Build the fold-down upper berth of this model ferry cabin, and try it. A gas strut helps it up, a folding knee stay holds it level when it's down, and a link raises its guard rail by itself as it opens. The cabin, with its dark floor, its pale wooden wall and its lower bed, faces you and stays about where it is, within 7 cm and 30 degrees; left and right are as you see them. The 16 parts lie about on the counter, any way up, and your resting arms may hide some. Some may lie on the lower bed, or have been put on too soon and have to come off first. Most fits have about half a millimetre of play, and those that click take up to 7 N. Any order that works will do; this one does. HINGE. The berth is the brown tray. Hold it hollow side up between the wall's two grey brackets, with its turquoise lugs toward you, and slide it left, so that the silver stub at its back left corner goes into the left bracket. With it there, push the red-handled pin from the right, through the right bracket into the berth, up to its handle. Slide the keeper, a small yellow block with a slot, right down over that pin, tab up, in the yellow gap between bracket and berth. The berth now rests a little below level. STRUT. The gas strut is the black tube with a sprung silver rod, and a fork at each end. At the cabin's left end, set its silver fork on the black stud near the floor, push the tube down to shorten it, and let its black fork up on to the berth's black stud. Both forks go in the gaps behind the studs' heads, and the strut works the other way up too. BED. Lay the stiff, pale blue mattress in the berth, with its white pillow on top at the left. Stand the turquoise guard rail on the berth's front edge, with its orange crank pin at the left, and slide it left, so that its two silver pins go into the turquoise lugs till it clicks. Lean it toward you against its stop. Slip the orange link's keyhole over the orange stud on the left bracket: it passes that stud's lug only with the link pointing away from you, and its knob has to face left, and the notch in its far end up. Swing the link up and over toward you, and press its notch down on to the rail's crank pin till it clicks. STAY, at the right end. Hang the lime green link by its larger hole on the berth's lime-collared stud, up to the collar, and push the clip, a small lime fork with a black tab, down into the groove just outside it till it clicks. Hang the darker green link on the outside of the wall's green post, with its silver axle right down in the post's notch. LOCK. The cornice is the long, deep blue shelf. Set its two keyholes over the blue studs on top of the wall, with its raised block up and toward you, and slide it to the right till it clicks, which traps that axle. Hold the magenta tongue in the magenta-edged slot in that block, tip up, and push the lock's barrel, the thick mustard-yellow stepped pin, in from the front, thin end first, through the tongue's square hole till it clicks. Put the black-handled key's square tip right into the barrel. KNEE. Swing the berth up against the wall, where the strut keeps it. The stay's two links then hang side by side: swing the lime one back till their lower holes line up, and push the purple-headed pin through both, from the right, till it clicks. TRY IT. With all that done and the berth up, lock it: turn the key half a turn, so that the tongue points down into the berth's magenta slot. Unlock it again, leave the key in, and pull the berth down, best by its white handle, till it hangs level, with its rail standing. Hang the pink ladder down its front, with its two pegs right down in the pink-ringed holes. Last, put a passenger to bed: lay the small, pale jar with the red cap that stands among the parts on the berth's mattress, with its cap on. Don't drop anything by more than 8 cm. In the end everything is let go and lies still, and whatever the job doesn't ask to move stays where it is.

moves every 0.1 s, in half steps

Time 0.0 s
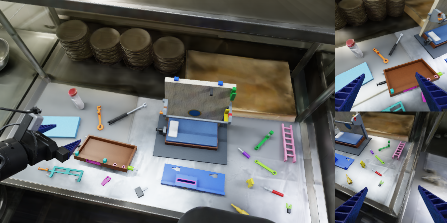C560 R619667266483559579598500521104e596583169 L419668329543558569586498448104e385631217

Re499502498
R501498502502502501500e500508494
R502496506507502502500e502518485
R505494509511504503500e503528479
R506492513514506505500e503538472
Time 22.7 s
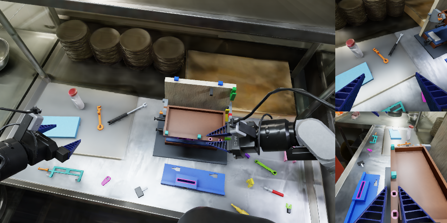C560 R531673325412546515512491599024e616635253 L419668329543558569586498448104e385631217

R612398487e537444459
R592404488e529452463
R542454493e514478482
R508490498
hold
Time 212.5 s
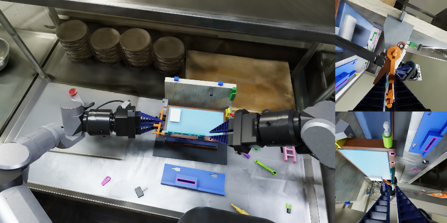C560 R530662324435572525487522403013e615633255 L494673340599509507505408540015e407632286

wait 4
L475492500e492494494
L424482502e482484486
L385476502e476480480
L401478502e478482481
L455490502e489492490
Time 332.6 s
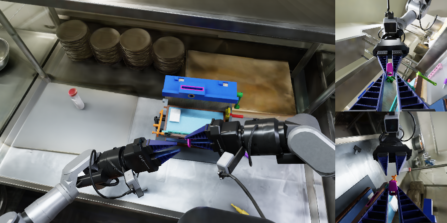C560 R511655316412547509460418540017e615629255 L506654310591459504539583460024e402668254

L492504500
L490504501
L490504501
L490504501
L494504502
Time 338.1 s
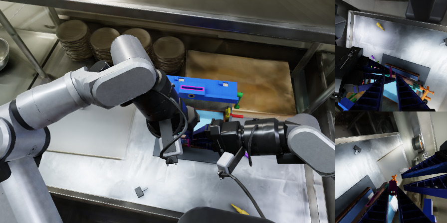C560 R511655316412547509460418540017e615629255 L511647310541589480409540491024e427598292

L503514497
L503516497e500484494
L505516497e502480491
L503512497
L501508498
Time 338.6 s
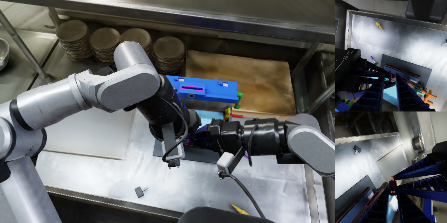C560 R511655316412547509460418540017e615629255 L513651310540589480409539491024e427596291

L501508498
L503510497
L503512495
L505512495
L503510497
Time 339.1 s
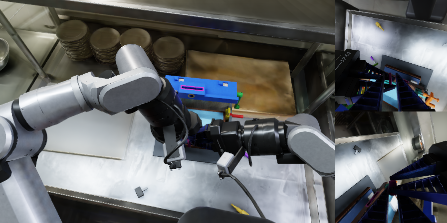C560 R511655316412547509460418540017e615629255 L513652310541589480409540491024e427597292

L501506498500502500476e503490497
L499504498500502500476e501490496
L498500499500500500488
hold
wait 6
R502500499500500500514
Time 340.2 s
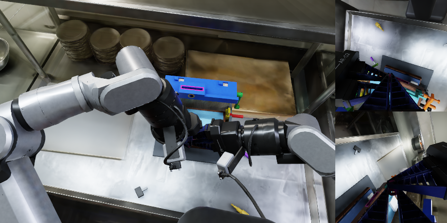C560 R510654316412547509460418540018e615629255 L514653309541589480409540492004e427596291

R502500499500500500512
R502500499500500500509
hold
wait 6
R506496498498504501500e504502493
R523486492493510506500e518506474
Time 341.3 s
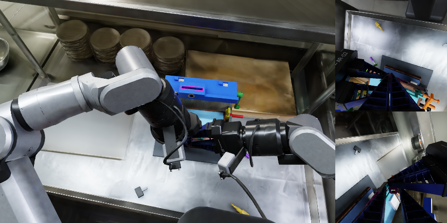C560 R512654315412547510461418542027e616630253 L513653310541589480409540492005e427596291

R543476484487518512500e532510450
R560470476481526513500e542512431
R567472465480528510500e542506418
R564478460481526505500e538496417
R553488459482522503500e530490426
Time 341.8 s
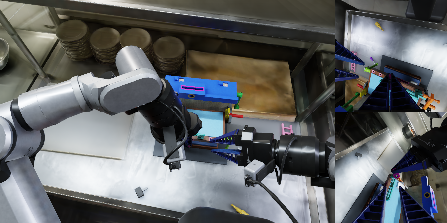C560 R527647308412542523480425563027e625630237 L513653310541589480409540492005e427596291

R538494463485518500500e519488441
R522500475491510498500e511490464
R508500490e504496484
hold
hold
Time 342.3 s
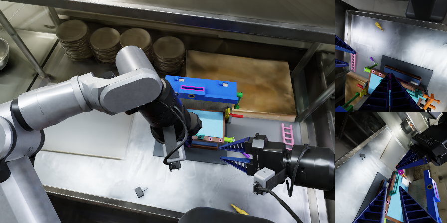C560 R531647304414544526484428568027e628629229 L513653310541589480409540492005e427596291

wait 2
R500502500e501502498
R504510499497504503500e502506491
R509522495491506506500e504512482
R513534494487508512500e503518474
R517542493483512515500e503522466
R522552488479514516500e503524458
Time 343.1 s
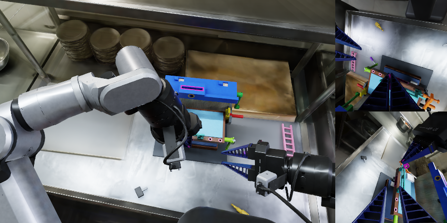C560 R534655302412539528495435576027e628633223 L513653310541589480409540492005e427596291

R525558485476516517500e502524452
R531564483474520517500e500522446
R534568479474524517500e500518438
R536574474472526518500e496514433
R539578469471526516500e494508431
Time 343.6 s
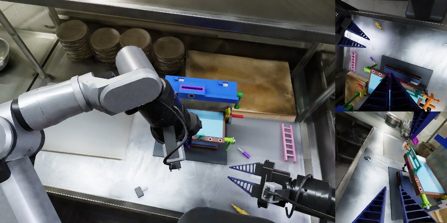C560 R543672297413533537520456587027e628637208 L513653310541589480409540492005e427596291

R544578463471528514500e492502430
R545576459470530512500e490494430
R544576455470530512500e488488433
R543574451472530510500e485484438
R542570449471528506500e485480442
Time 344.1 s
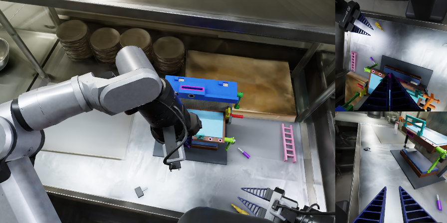C560 R554691286421536550547482587027e625635191 L513653310541589480409540492005e427596291

R538562448474526505500e485478450
R537554451478524504500e486476456
R531548452480520501500e486478464
R525538460484516500500e489480474
R517526471488512501500e493486481
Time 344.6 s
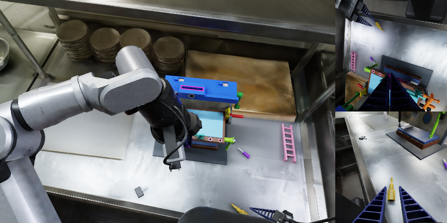C560 R562703274430544556562498578027e622630182 L513653310541589480409540492005e427596291

R510516483492506500500e495492489
R505506495e499498496
hold
hold
hold
hold
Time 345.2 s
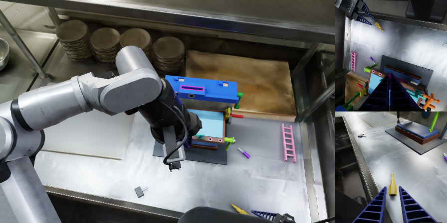C560 R563704273431545556563500577027e622629181 L513653310541589480409540492005e427596291

R498508501500502500513
R497512503502502501513
R497512503502500501507
R499514504
R499514504
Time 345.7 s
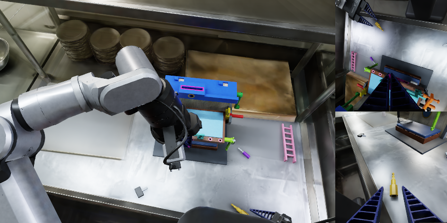C560 R561706273431544557563500577039e622632181 L513653310541589480409540492005e427596291

R501512504
R501510502
R501508502
R501508502
R501508504
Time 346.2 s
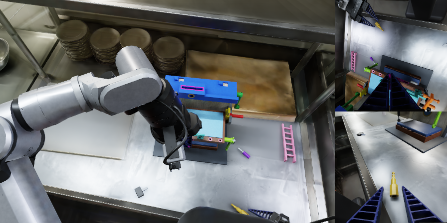C560 R561708274431544557563500577039e622634182 L513653310541589480409540492005e427596291

R501508504
R501508504
R501508504
R501506502
R501506502
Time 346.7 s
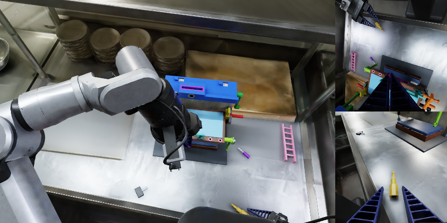C560 R560710274431544557563500577039e622635182 L513653310541589480409540492005e427596291

R501506502
R503506503
R503506503
R501506502
R501506502
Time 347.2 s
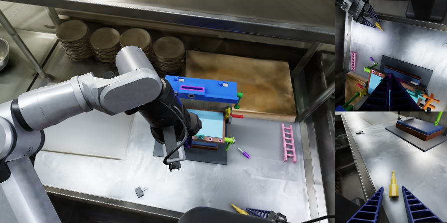C560 R560710275431544557563500577039e622636183 L513653310541589480409540492005e427596291

R501506502
R501506504
R501506504
R502506501
R502504501500502500461
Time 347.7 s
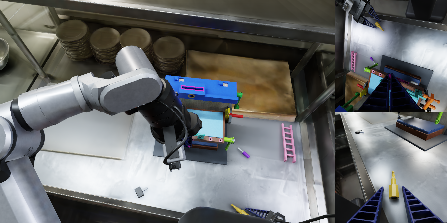C560 R560711275431544557564500577033e622637183 L513653310541589480409540492005e427596291

R502504501500500500461
R502502499499500498475
R504504499499500498484
R502502499500500500484
R502502499500500500484
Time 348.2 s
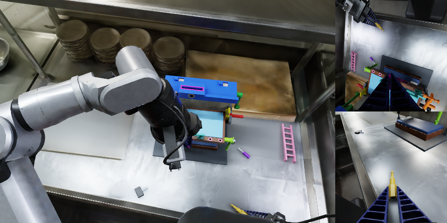C560 R560711275431544557563500577018e622637183 L513653310541589480409540492005e427596291

hold
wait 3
L504496501496496499496e502502501
L514486505481482493496e501508504
L524472512464464483496e495516505
L531458529450450476496e492526508
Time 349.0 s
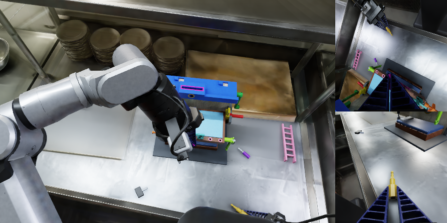C560 R560711275431544557563500577018e622637183 L517649310552581471416543468005e427598292

L531442548440440470496e490532509
L529428571433434466496e488534509
L516422591428434463496e489536507
L500422608430436463496e489536507
L485428614437442465496e489534505
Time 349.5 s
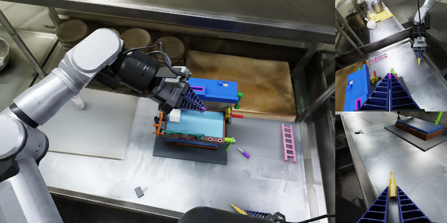C560 R560711275431544557563500577018e622637183 L523629329588538473463522410005e424606294

L475438606446452469496e491528505
L469454587460464475496e494522502
L476474556476478486496e496514501
L488490526490490494496e498506501
L496498507
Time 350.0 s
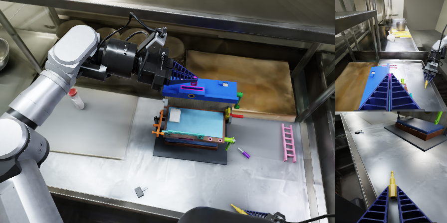C560 R560711275431544557563500577018e622637183 L518621344597519487487501401005e423611295

hold
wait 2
L501512510e510508506
L501540529e527524518
L505564540e544536525
L501558535e536532519
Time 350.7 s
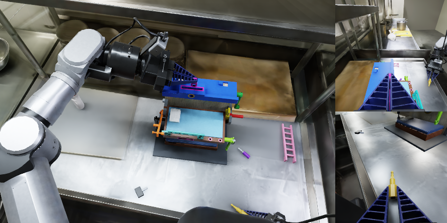C560 R560711275431544557563500577018e622637183 L519628349597518487486501401005e427615297

L499528519e519514509
L498508507
hold
hold
hold
R495490512499504504490e502502506
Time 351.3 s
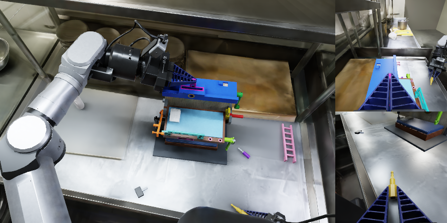C560 R560711275431544557564500577018e622637184 L519631351597519487487501401005e429616298

R477460545497516519490e507510517
R452416583496526540490e509520533
R430380602494530555490e512526546
R424368601486530564490e513528557
R419368584479526570490e513526563
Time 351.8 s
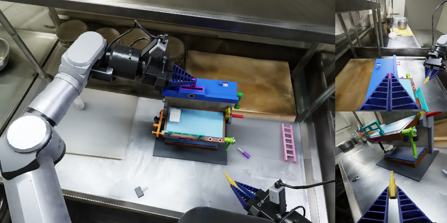C560 R550692295434525571575533557018e624641192 L519631351597519487487501401005e429616298

R421382560474520565490e511520563
R427406536469514556490e509512558
R439430518474506542490e506508546
R458456505484502527490e502506531
R479478499497500511490e501504512
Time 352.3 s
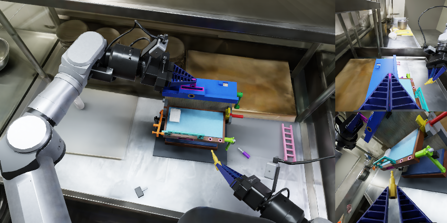C560 R535672305437514576558574534018e626644205 L519631351597519487487501401005e429616298

R489490497
R493492498
R493490498
R493492498
R493492498
R496492499
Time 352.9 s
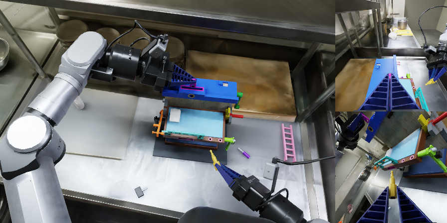C560 R535671305436513576557574535018e626645205 L519631351597519487487501401005e429616298

R498494499
hold
hold
R500498506499502502490e499502504
R500492523498508507490e497514513
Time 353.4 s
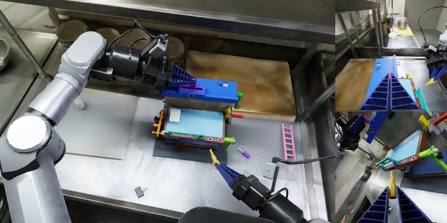C560 R534670306437512577556576534018e626646206 L519631351597519487487501401005e429616298

R501484543497516511490e492530525
R499474558495520520490e485544537
R493464568493524527490e478554549
R489458573492526531490e470558566
R475452571491524536490e463554578
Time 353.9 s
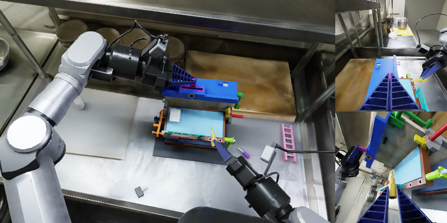C560 R533662322452505588542589517018e620657219 L519631351597519487487501401005e429616298

R466448565491522537490e455548589
R455444556491520537490e449540594
R449448543491516536490e444528594
R444448530490510534490e443518590
R444454521491508529490e445508581
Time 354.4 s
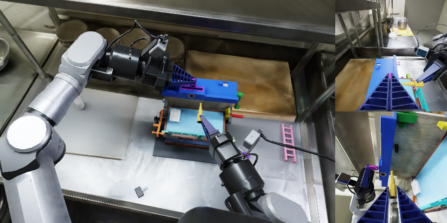C560 R521648334466500594512599504018e607666241 L519631351597519487487501401005e429616298

R450462513494506524490e450502567
R460474505496504518490e462498550
R478486502496502509490e477498529
R490496501e490500511
R501500502
